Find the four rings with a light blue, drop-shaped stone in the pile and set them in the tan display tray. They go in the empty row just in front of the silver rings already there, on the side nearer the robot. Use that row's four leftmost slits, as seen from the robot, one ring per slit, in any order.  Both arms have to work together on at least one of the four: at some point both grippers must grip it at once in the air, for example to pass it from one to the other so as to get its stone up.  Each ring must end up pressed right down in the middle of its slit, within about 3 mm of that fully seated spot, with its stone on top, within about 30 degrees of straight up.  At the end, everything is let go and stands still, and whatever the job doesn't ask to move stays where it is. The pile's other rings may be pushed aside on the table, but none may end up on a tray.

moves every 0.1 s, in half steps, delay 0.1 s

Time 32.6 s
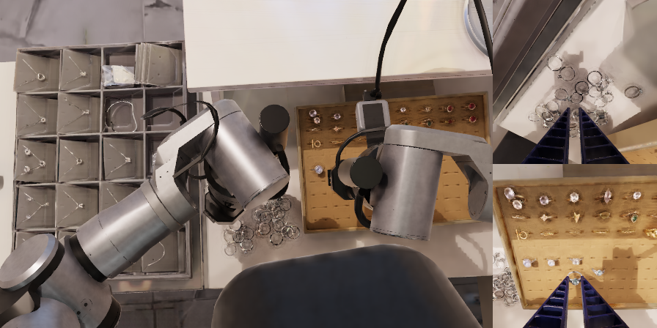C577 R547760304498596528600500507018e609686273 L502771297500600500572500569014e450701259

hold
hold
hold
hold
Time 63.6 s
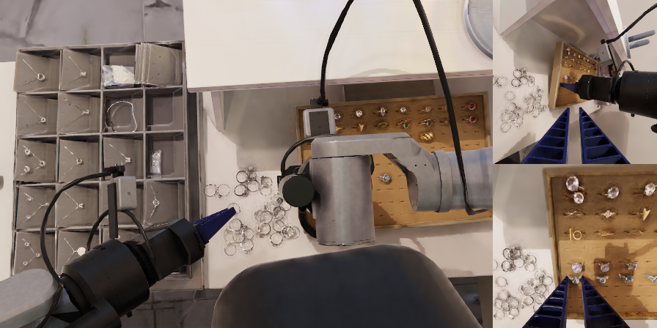C577 R530765304498596528600500507022e593685284 L498735289572542556553415496015e396676219

R500492498500500500505
R501484496
R499472494
R499466492
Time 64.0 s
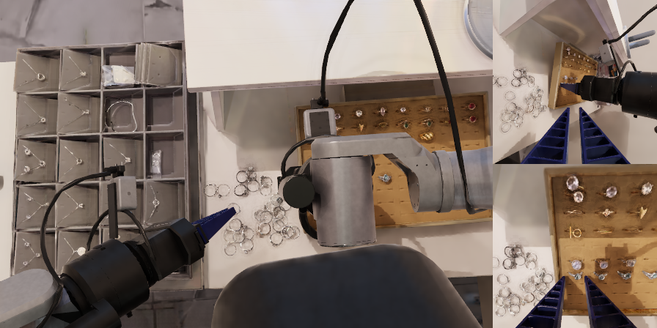C577 R530764303499596528600499507028e595684284 L498735289572542556553415496015e396676219

R534452494499488506500
R568440495498478514500
R579454499500480514500
R569472500500482512500
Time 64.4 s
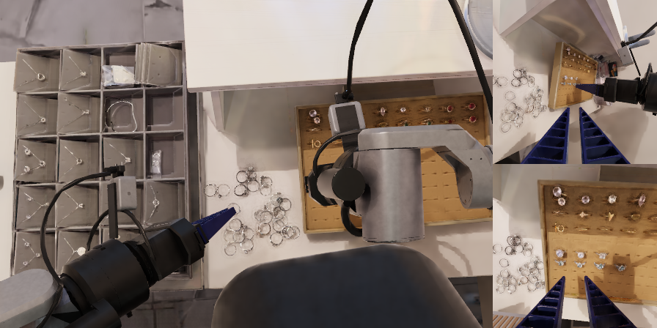C577 R539754302491596526598505517028e607675282 L498735289572542556553415496015e396676219

R563480501498484510500
R542486501499490506500
R534490502499492504500
R533492499499490506500
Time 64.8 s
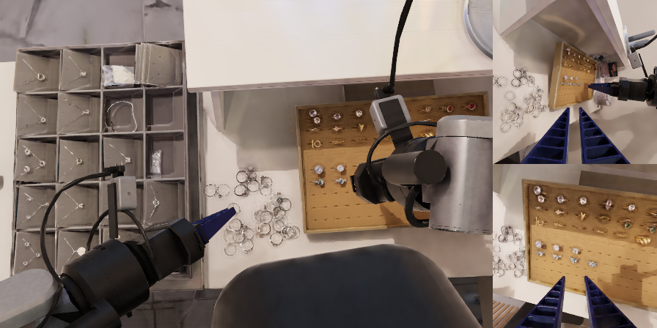C577 R550751302482595524596511527028e621664273 L498735289572542556553415496015e396676219

R536492504499494504500
R528494503499496504500
R522496504500496502500
R520498501500496502500
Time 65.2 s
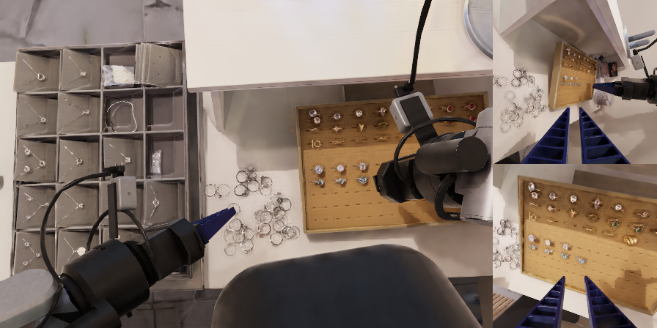C577 R557750303478595522593514533028e626656268 L498735289572542556553415496015e396676219

R514496502
R514496502500498502500
R512496502
R514498502500498500500
